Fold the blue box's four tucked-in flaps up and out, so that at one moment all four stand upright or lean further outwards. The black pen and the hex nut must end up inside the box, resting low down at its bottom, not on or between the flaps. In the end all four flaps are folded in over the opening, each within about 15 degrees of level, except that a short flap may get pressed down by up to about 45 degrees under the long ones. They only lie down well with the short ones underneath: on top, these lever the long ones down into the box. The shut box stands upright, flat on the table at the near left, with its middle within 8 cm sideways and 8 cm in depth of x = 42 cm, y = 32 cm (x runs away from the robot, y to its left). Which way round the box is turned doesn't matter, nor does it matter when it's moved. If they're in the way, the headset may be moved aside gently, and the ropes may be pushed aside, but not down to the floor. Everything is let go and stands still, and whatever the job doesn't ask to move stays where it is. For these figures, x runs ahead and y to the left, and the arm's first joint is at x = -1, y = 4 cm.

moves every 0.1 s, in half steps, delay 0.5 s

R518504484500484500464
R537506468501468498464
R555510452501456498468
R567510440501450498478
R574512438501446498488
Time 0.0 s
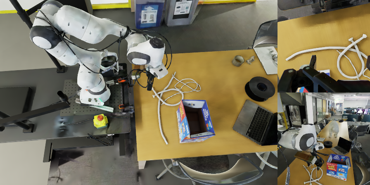C563 R519742386494600494514507599088e410633398

R577512441500444500500
R577512441500444500500
R578512442500444500500
R578512439500444500500
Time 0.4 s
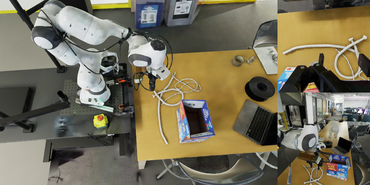C563 R522743382496600494500506600060e413632397

R578510439498444499500
R578510439498444499500
R578510442501444498500
R578512442501444498500
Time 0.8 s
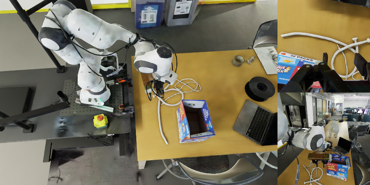C563 R531744374498600495474504596052e423631394

R580512443503444500500
R580512446503444500500
R582512447504444498500
R583512448504446498500
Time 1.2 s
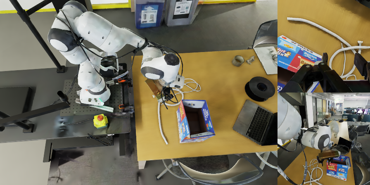C563 R539746366499600495449504586052e433630392

R583512446504446498500
R583512446504446498500
R581512444503446500500
R578512442503446500500
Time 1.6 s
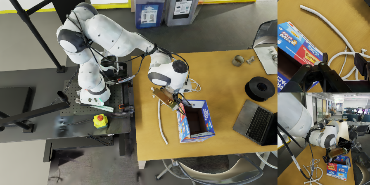C563 R548748358500600496427503568052e444631390

R577512441503446502500
R556508455503462502500
R551506461505464504500
R547504466505466504500
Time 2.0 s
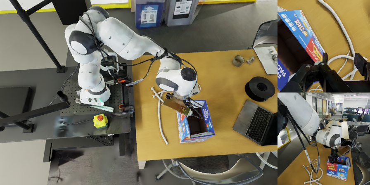C563 R558749350501600497411502545052e455634389

R546500470506466502500
R537500478504476501500
R534500483504478501500
R528500487504480501500
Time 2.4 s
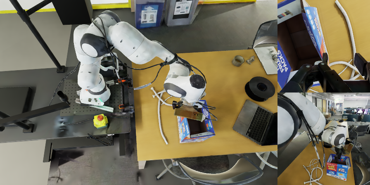C563 R567751343501600497403502523052e465637388

R527500488506482502500
R527500488506484502500
R526500490507484501500
R526500490506484499500
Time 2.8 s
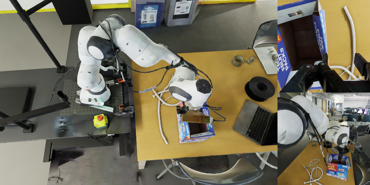C563 R572752338500600497400501507052e471641386

R526500490506484499500
R521498493504488501500
R515496497506492502500
R512496501507496501500
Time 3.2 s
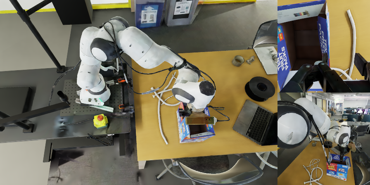C563 R574753336500600497400500500052e474642386

R510496503506498499500
R508496503506498499500
R506496505506498499500
R506496502
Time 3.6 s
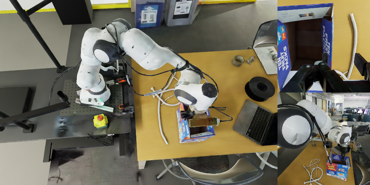C563 R576753334500600497400500494052e476644385

R504498501
hold
hold
hold
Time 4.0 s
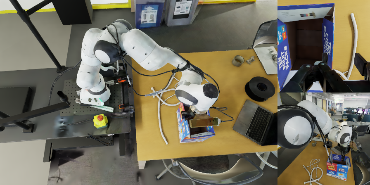C563 R577753334500600498400500493052e477644384

hold
hold
hold
R501526511
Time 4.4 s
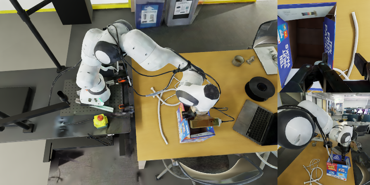C563 R578753334500600500400500493052e477645384

R504554524
R505568529
R507586531
R508590529
R504568521
R502560517496502495500
R500552513496502495500
R499548512496504495500
